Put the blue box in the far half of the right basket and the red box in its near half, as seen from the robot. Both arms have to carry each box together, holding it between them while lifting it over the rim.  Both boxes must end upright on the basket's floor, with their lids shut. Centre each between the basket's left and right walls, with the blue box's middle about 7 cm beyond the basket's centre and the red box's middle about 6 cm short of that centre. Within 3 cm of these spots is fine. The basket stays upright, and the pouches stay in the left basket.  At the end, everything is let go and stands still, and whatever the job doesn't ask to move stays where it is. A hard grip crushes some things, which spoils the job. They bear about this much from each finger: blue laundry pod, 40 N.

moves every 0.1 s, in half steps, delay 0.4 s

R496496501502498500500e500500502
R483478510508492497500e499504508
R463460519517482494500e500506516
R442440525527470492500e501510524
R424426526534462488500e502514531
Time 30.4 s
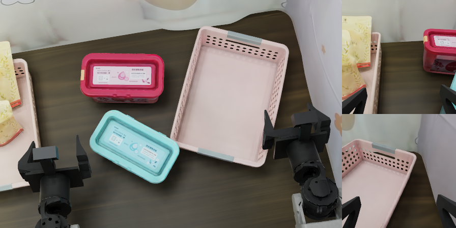C574 R559782334485537592599498517089e576769176 L438784317489539592599500512089e464769160

R411424518537454483500e503514537
R398424507538448475500e503516541
R394432494538442469500e504516545
R390446479537438463500e504516547
R397466468536438456500e504516549
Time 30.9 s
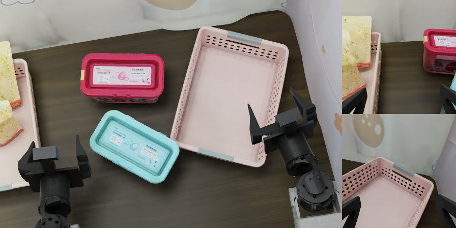C574 R546772337466522591591486538089e577771180 L438784317489539592599500512089e464769160

R411488460533438450500e504514549
R427510456529440445500e504514549
R449526459526444443500e504512549
R468536466522450442500e504510547
R487542474517458446500e504508543
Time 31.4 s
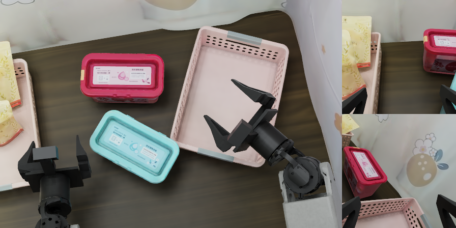C574 R516762330424518563543442569089e578774191 L438784317489539592599500512089e464769160

R502538482515466450500e503506537
R511534489512474457500e502506529
R513524496510482467500e501504522
R510510499507488481500e500502514
R506502501503494492500e499502508
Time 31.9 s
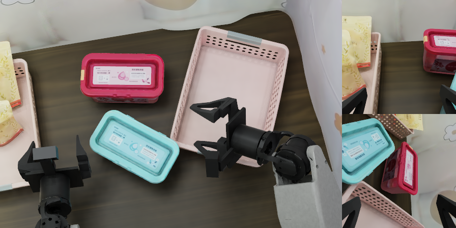C574 R509771321419547535485425564089e579777199 L438784317489539592599500512089e464769160

R502496502
R500496502
R500496502
R500496502
R500496502
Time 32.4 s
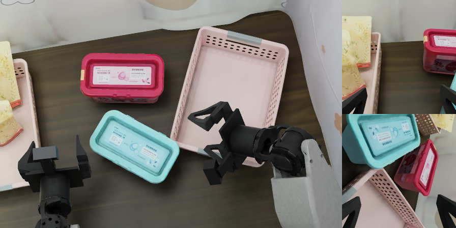C574 R511776319426561529462427557089e579777203 L438784317489539592599500512089e463769160

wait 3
Le498500500
L504498503501502496500e490500501
L506498503501504492500e480500499
L509498505502506488500e468500500
L511498508500506486500e457502502
L515496510498508482500e449500503
L515494510499510480500e441500506
L515494508499512480500e433498505
L517496506497512477500e429494505
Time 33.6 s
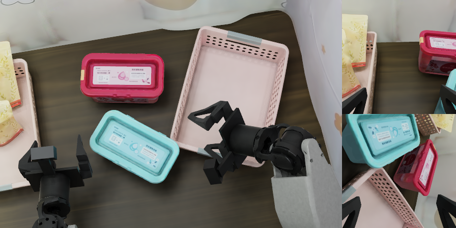C574 R511776319426561529462427557089e579777204 L440784317495539592599491508089e458769160

L520498505495512475500e424492508
L520496503493514475500e422490510
L520494501491514477500e420488512
L518492500491514477500e420484514
L520492499491514475500e420482514
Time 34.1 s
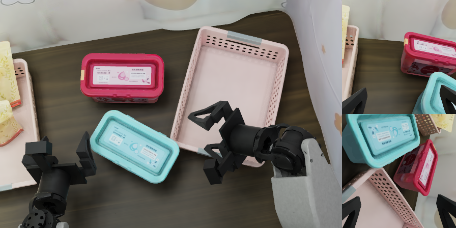C574 R511776319426561529462427557089e579777204 L445782319513539591595470500089e443768161

L519492496489514476500e422480514
L517494492487514478500e425478514
L515492492488512480500e429476515
L513492492488512480500e435476516
L513492492488510482500e442476514
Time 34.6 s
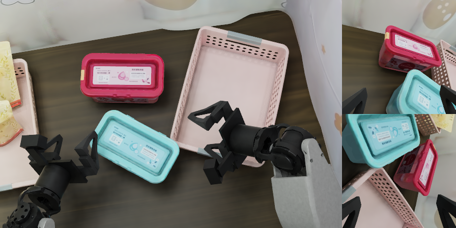C574 R511776319426561529462427557089e579777204 L450781318531541586586449493089e427765163

L509492491488510484500e448478515
L509494493489508489500e456480512
L507494493493506491500e464484509
L505496495495504493500e475488507
L503498496497504496500e485492506
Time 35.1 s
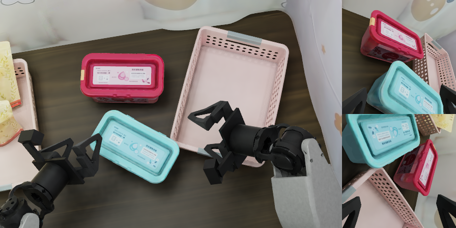C574 R511776319426561529462427557089e579777204 L455778316547542578574433491089e412760166

Le494496503
hold
hold
hold
hold
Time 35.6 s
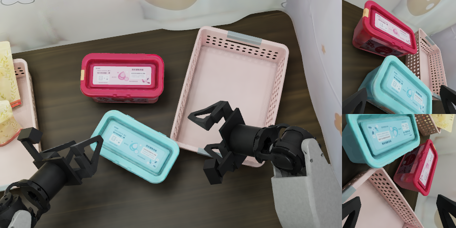C574 R511776319426561529462427557089e579777204 L456777315553542574569428492089e406757168

R484516498 L505516509
R469530494 L512532518
R453542490 L515540524
R447542489 L512538530
R455542488 L512534528
R461538491 L509530523
R471528492 L508522519
R475522493498502502500 L506518517
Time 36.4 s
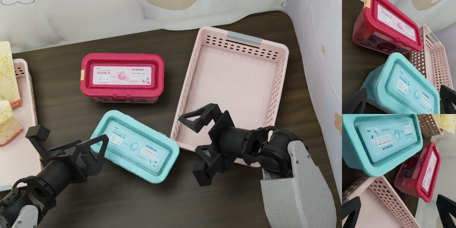C574 R505781319426561529462427556089e576777203 L458784317554543572569428492089e406758171

R476512497 L515508506
R474506499 L522500499
R476502501 L525498495
R486500502 L516498498
R488498502 L508498497
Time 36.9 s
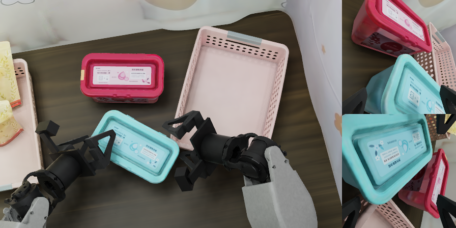C574 R497788318426561529462427556089e572777201 L461791321553543573569428492089e409761175

R484498500 L515496492
R478496499e503500504 L519496490
R476496499e505502507 L522494489
R476494499 L528494486
R482494500 L530494486499504494500
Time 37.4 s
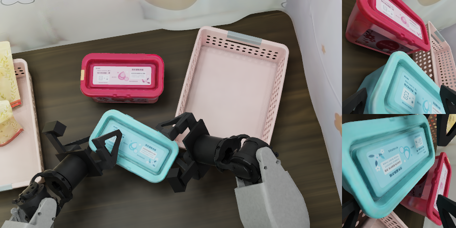C574 R494789317427562529461428557089e570777201 L464791321552544573570429493089e411762175

R482494498 L530494486499504494500
R482494498 L530494488499506492500
R482494498 L530494488501506492500
R482494498 L530494488501506492500
R482494498 L530494488501506492500
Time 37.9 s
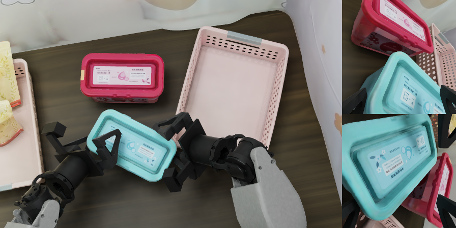C574 R493790317428563529460428557089e570778202 L463791321548545575572431495089e412762174

R482492498 L530492488499506492500
R482494498 L530494488499506492500
R482494498 L530494488499506492500
R466490499512492502500 L513492481499504492500
R447486503521484497500 L495488475499502492500
R434484507527478495500 L484490470499498494500
R435482516529476496500 L484492468499496494500
R441484531529476496500 L494492467497494494500
R448486540527478497500 L504494466497492494500
R464486529516486502500 L518492474497496492500
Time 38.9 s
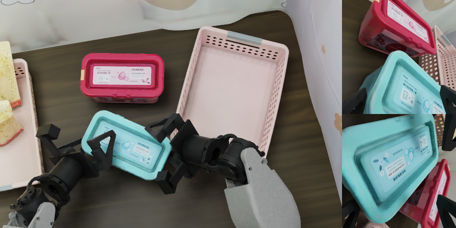C574 R488790318429564530453426548089e571778204 L459791320546546576573432497090e411762172

R481490522506492503500 L535496480499498492500
R487494519503494504500 L540500485499498494500
R485494510501494506500 L536498489501498494500
R493494507501496506500 L522496489499502492500
R500494502499496508500 L507496491501504492500
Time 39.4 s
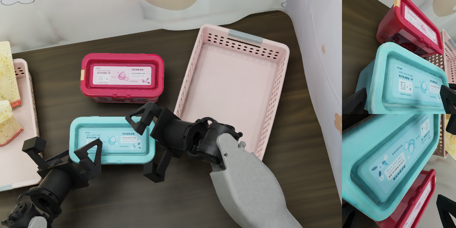C574 R481789326430564532442423526089e572779217 L453791315539548579573432505090e412759165

R502494502499496508500e524498513 L501496494501504494500
R502494500e523498511 L501498496
R504496501 L497498496
R510498503 L493498495
R511498506 L489500492
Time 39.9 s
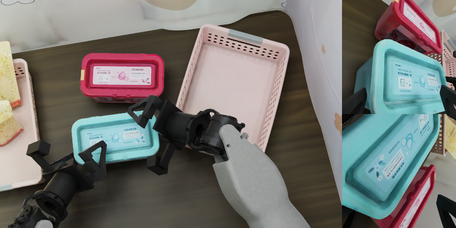C574 R482789330428562530443422524089e574779220 L455791314539547579571430506090e414760164

R513498508 L485502494
R513500506 L489502492
R508498503e519498509 L495502495
Re515498506 L499502496
R504500503
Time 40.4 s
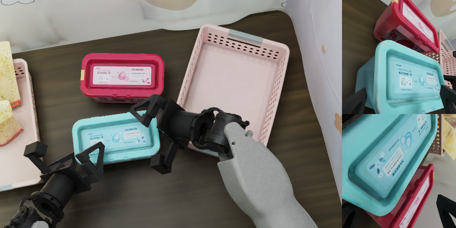C574 R483789330427561530444421524089e577779222 L454791313540546579571429505090e413759163

hold
hold
hold
R502500486 L497500522
R504498472 L494498548
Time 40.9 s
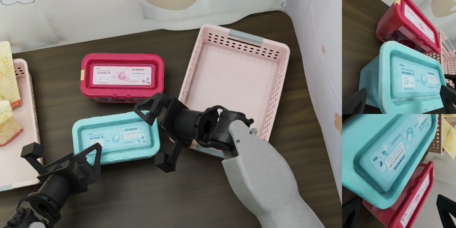C574 R484789331426561529444421524089e579778222 L453791312540546579571429505090e413759164

R506498458 L490494563
R505508450 L491486567
R504510456 L495490554
R503506464 L498494542
R496506481 L507496521
R489504492 L515498506
R476502497 L525500495
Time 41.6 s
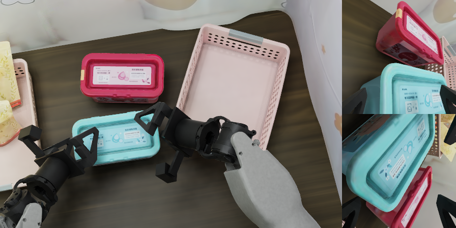C574 R485787324426560530444420523089e581778218 L451790322541547579571429505090e412762171

R474502497 L527498492
R476498499 L521498493
R478494497 L521498493
R476494495 L528498490
R473494492 L532496488
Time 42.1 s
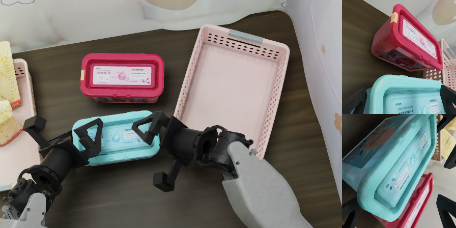C574 R484789321427561530443421523089e581778214 L454790325540547579571430506090e414764175

R469492492 L536496487501504496500
R465492489 L540496485501506494500
R463490487499498506500 L546494486501508492500
R466490485499498508500 L546494486499508490500
R468488486499496510500 L546494486499508490500
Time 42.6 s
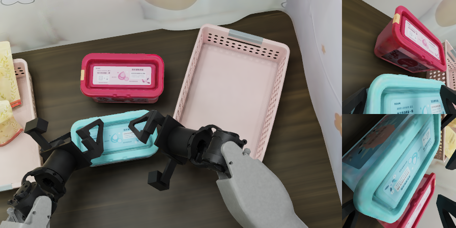C574 R482790322430564532441423524089e579778215 L453790325535548580574433508090e415764174

R468488484498494512500 L546494488499508490500
R468488484498494512500 L546494488500510488500
R468488484498494512500 L546494488502510488500
R468488484499494510500 L546494488502510488500
R468488484499494510500 L546494488502510488500
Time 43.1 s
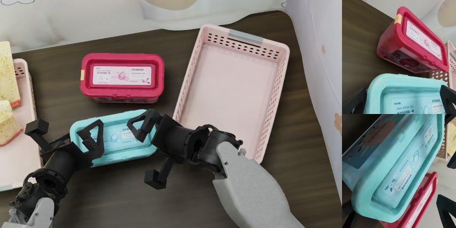C574 R482790323431565533440424525089e577779216 L453791325533549581575434509090e416764174

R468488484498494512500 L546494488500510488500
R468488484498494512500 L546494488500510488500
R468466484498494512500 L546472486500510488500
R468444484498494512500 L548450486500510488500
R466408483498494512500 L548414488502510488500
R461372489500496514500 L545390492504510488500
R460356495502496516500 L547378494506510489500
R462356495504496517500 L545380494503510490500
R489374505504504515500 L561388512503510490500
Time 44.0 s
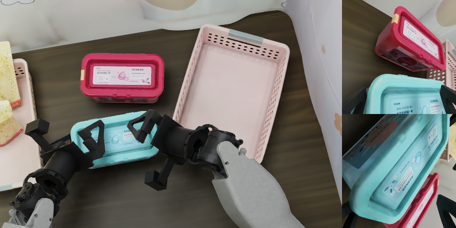C574 R482786321433568531438426526089e576779217 L454785324533551580575434511090e416765174

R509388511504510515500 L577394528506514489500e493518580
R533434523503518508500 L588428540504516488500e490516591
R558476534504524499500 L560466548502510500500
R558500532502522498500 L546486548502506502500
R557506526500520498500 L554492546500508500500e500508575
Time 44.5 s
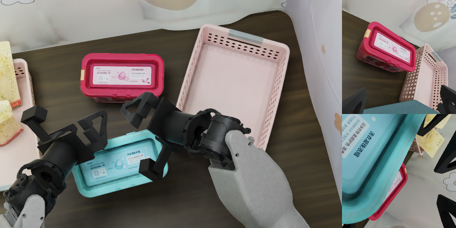C574 R481760323430563534443422526089e570779223 L462763323539550577572431508090e417766180

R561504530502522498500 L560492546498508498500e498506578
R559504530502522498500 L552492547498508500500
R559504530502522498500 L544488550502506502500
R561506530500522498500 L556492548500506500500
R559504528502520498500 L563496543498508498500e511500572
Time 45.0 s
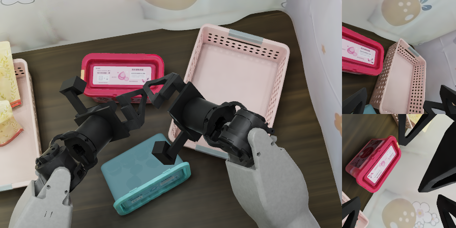C574 R493753331437561548450420534089e570779223 L481758332550548572570428500089e418770198

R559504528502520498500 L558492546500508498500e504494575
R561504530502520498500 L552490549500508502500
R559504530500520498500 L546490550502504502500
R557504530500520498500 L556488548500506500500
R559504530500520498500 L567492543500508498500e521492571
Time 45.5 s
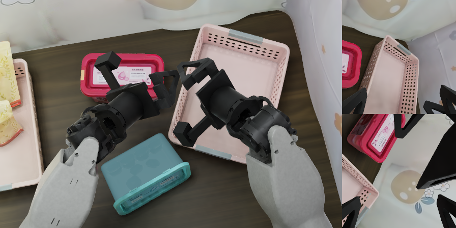C574 R509753340449560561456420542089e572779222 L497758342557550566569427496089e422772216

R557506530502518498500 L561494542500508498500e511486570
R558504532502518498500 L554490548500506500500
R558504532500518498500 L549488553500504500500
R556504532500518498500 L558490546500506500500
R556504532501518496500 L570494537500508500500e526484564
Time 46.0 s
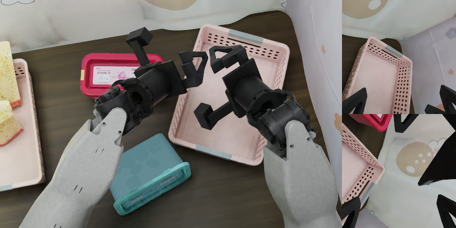C574 R523753347460560569462420547089e573779222 L509758351560551562569428493089e426771230

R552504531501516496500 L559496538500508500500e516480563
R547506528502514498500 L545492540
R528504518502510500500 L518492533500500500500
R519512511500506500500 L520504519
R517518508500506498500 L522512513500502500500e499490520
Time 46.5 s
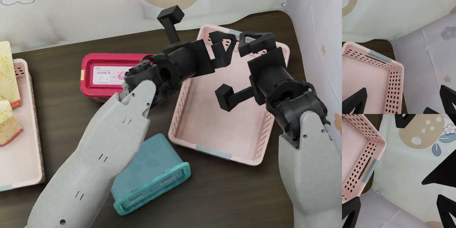C574 R537754355473560575469421552089e573779223 L524759360564552557568428490089e432768243

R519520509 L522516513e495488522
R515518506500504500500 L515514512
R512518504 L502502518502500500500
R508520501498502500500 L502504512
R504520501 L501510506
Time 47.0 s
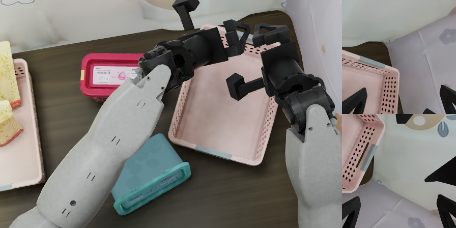C574 R544756360480559578472420553089e574779224 L531762364565552555568428488089e435766251

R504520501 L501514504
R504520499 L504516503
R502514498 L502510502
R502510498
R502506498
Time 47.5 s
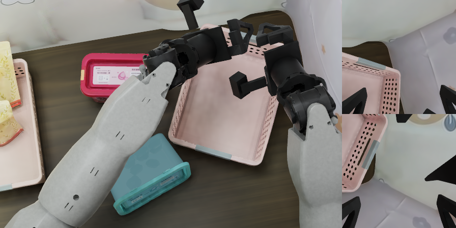C574 R545759361480560578473420554089e574779224 L531763367566552555568427488089e434765253

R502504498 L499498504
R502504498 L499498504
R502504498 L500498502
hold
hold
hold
